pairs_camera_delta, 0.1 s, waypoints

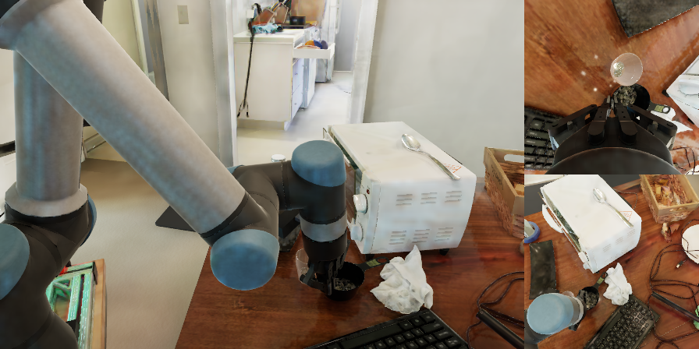R 125 209 682, 15 80 58, 67 -51 54, 5. Camera 542, -1 -89 -45

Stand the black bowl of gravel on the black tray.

position x=-12 y=-55 z=-30 rotation rx=+0.1 ry=-0.4 rz=+0.3 grip=-5
